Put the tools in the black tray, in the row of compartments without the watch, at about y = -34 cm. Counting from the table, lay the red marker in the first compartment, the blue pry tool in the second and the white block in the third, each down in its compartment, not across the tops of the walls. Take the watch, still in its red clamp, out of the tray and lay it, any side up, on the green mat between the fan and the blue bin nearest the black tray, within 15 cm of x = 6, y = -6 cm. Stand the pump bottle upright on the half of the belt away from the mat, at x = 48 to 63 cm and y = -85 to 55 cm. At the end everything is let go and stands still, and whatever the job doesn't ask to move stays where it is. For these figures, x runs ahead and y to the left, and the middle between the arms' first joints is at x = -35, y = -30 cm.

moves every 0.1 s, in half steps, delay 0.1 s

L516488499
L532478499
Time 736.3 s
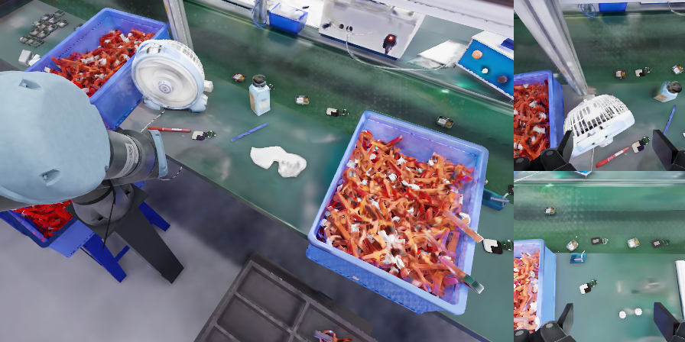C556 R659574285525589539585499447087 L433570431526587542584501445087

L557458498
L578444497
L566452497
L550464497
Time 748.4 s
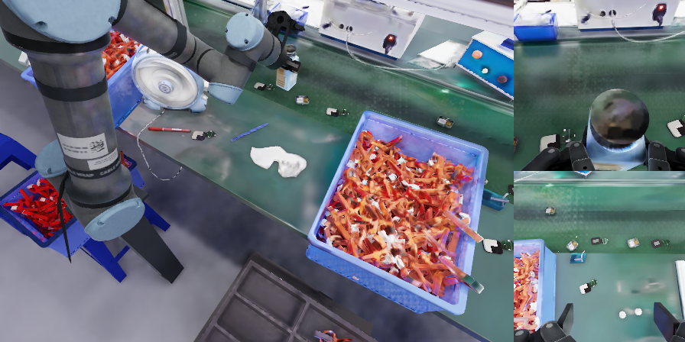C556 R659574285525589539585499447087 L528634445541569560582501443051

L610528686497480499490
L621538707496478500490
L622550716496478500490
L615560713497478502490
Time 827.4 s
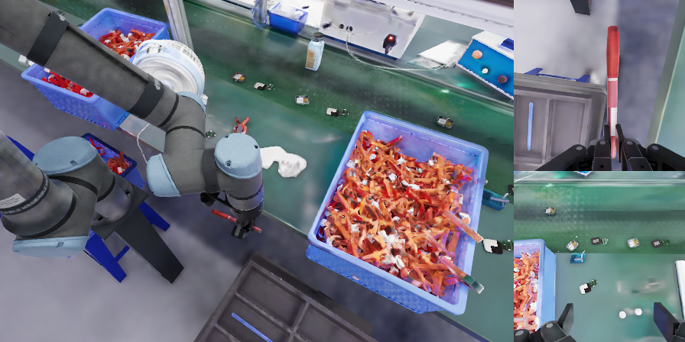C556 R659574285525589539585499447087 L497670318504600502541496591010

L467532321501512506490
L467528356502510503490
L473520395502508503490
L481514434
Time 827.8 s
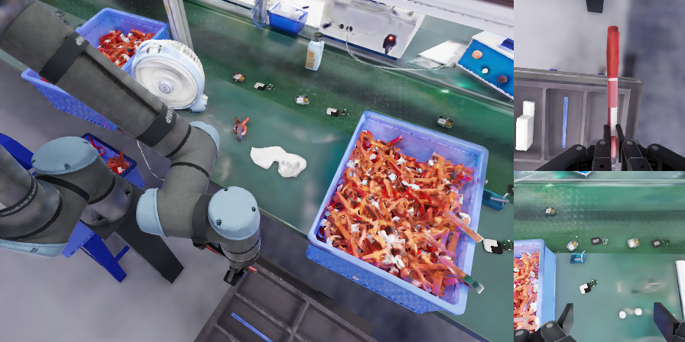C556 R659574285525589539585499447087 L494673295502600503546497589010

L489508462
L494504483
L496504493
L498502497
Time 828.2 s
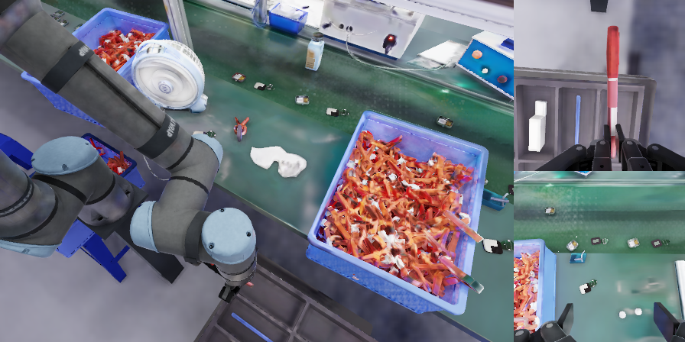C556 R659574285525589539585499447087 L492674289502600503548497588010

hold
L514512496
L553538486498502501490
L601582473497506502490
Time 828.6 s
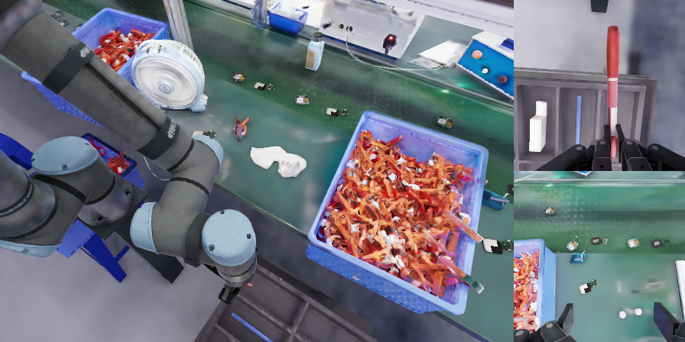C556 R659574285525589539585499447087 L493676289501600503548497588010

L646630462496510500490
L668672455494512501490
L636646465496510500490
L621654468497508502490
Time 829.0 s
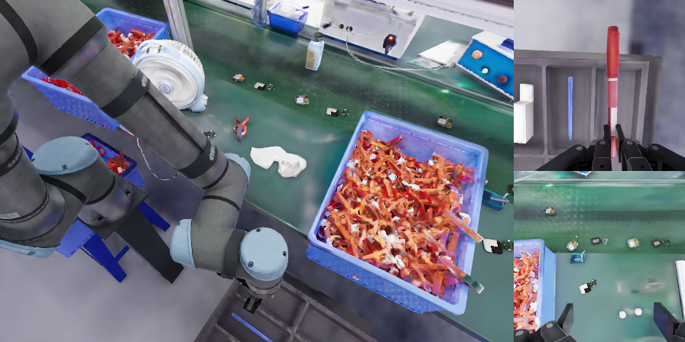C556 R659574285525589539585499447087 L507688284501600502551498586010

L590628478497506502490
L562594486
L537560491
L521534496
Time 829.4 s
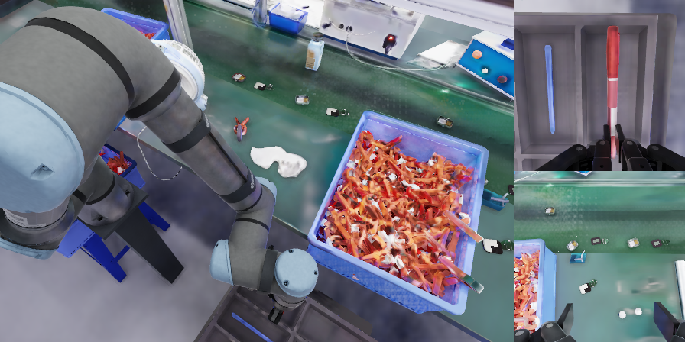C556 R659574285525589539585499447087 L519704281500600500553500585010

L511516498
L506508501
L503502501
hold
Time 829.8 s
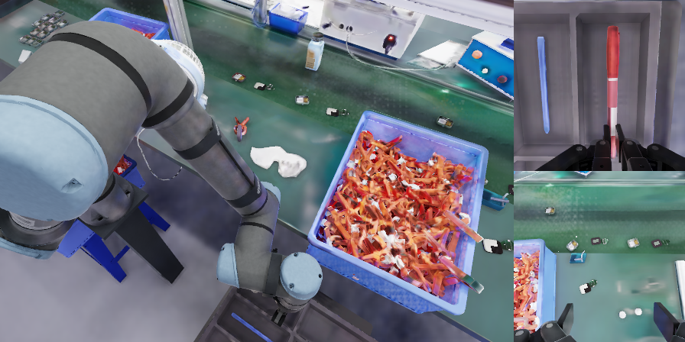C556 R659574285525589539585499447087 L521707281500600500553500585010

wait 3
L500506500
L500512500
L500518500
L500522500
L500522500
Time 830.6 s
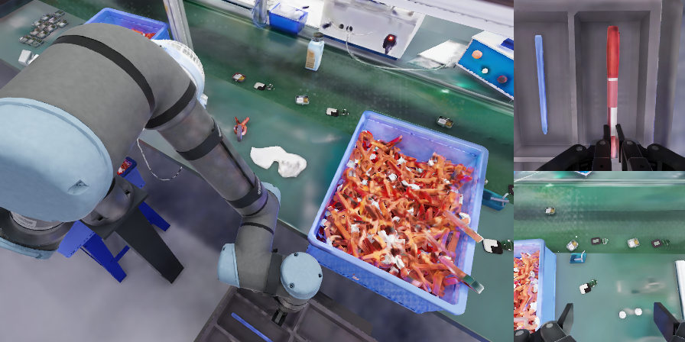C556 R659574285525589539585499447087 L521708281500600500553500585010

L500520500
L500520500
L500518500
L500516500
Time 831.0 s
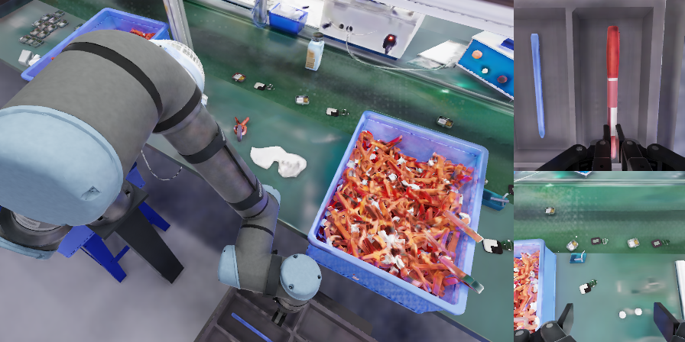C556 R659574285525589539585499447087 L521710281500600500553500585010

L500514500
L500512500
L500512500
L499510498
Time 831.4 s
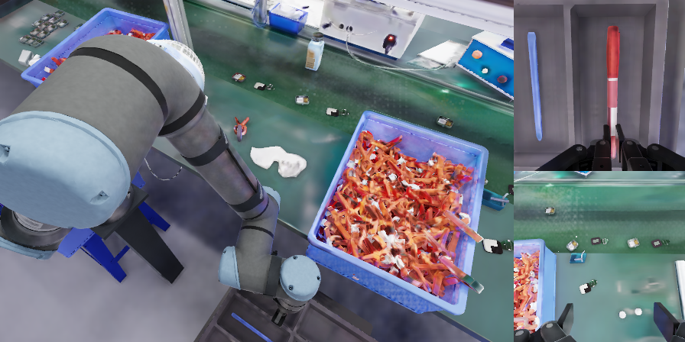C556 R659574285525589539585499447087 L521712281500600500553500585010

L499510498
L499510498
L499510498
L502510499
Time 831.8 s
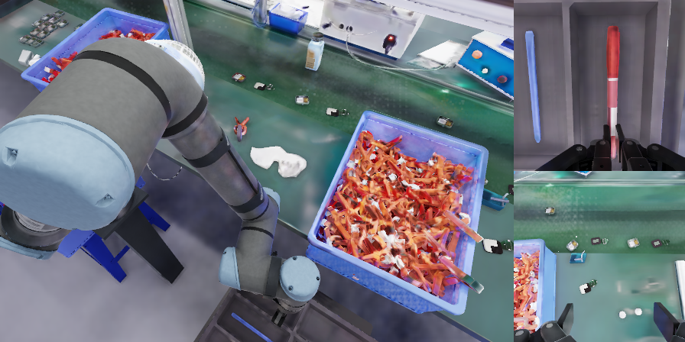C556 R659574285525589539585499447087 L521713281500600500553500585010

L502510499
L502510499
L499510498
L499508498
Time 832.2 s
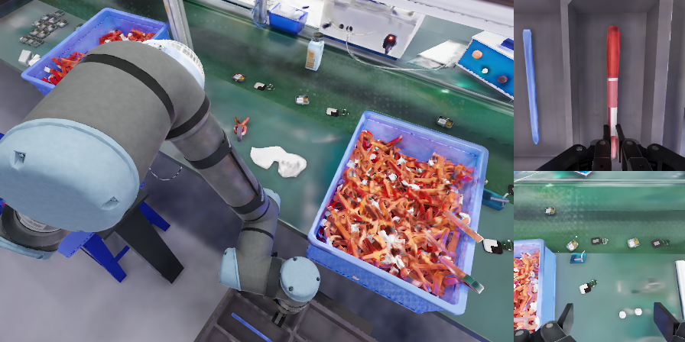C556 R659574285525589539585499447087 L521714281500600500553500585010

L499508498
L499506498
L499504498
hold
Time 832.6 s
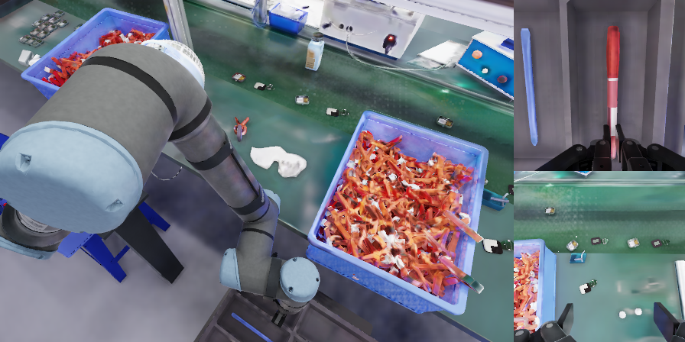C556 R659574285525589539585499447087 L521715281500600500553500585010

hold
L499502498500502500514
L500502500500502500512
L500500500500502500512
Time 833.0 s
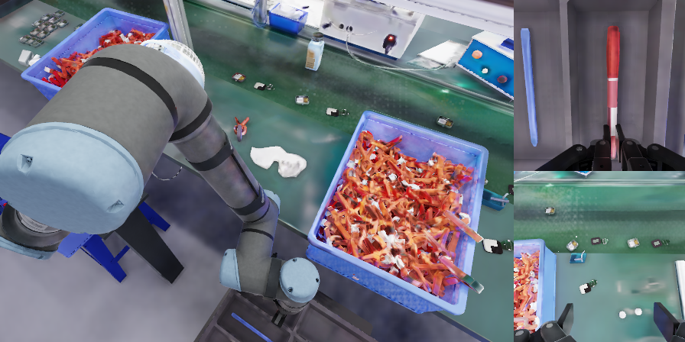C556 R659574285525589539585499447087 L521715281500600500553500585010

L500500500500500500512
L500500500500500500510
hold
hold
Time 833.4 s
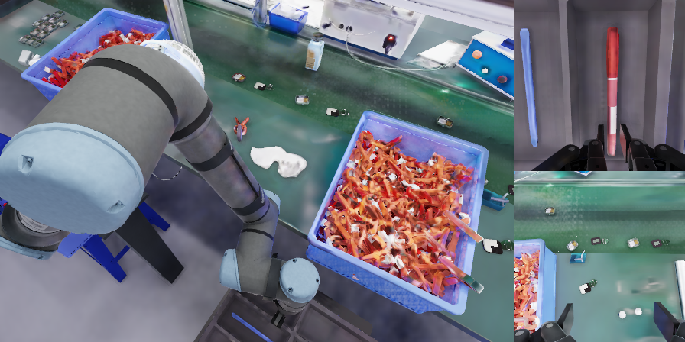C556 R659574285525589539585499447087 L521715281500600500554500584022

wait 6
L499476498
L498452497
L486418478
L473392460
L460374440
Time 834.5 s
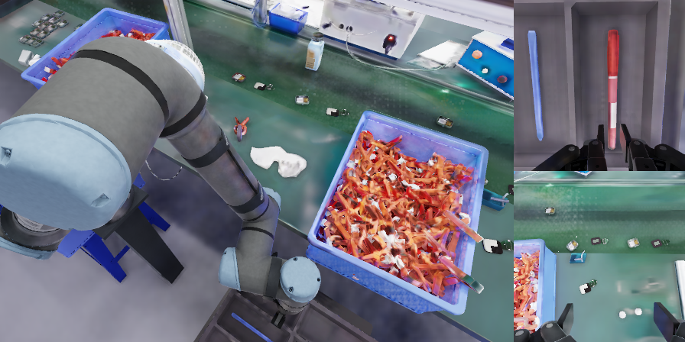C556 R659574285525589539585499447087 L521711280500600500554500584021

L450362427
L459392441
L469424458
L481456477
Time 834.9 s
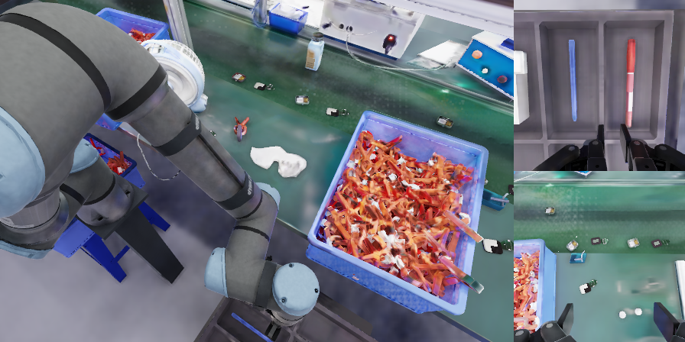C556 R659574285525589539585499447087 L516696272500600500554500584021

L490478487
L495490496
hold
L502506503
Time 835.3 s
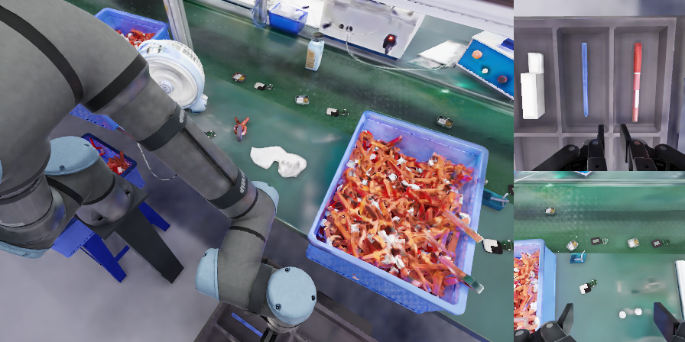C556 R659574285525589539585499447087 L514691270500600500554500584021

L503508505
L503508505
L503508505
L502506503
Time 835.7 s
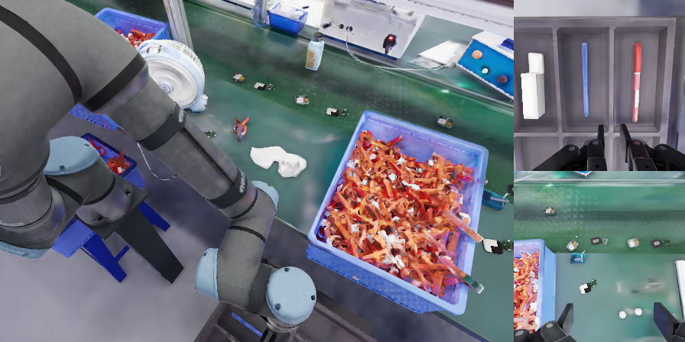C556 R659574285525589539585499447087 L514691270500600500554500584021

L501504502
hold
hold
hold
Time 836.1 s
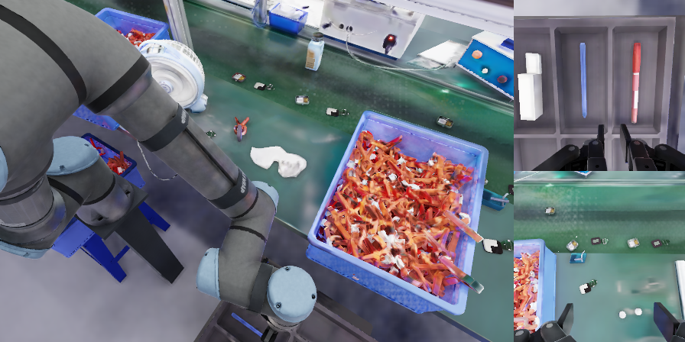C556 R659574285525589539585499447087 L515692270500600500554500584021

hold
hold
hold
hold
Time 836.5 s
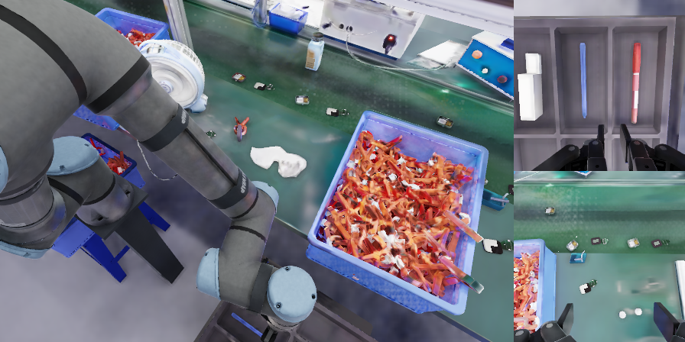C556 R659574285525589539585499447087 L514692270500600500554500584021

hold
hold
hold
hold
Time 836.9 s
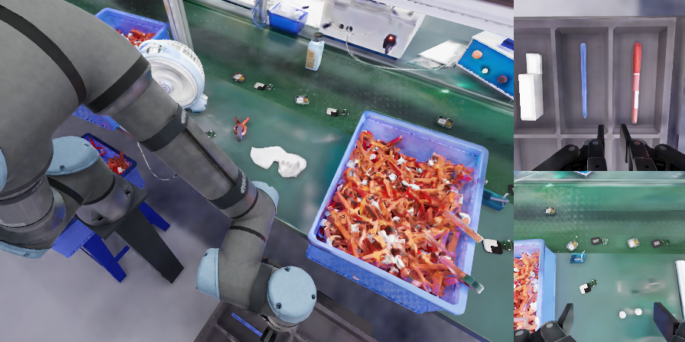C556 R659574285525589539585499447087 L514692270500600500554500584021

hold
hold
hold
hold
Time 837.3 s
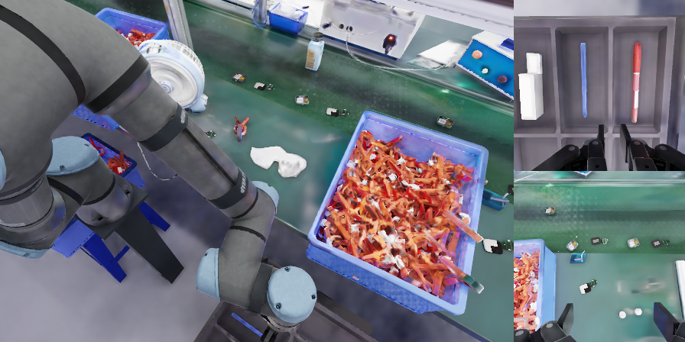C556 R659574285525589539585499447087 L515692270500600500554500584021

done
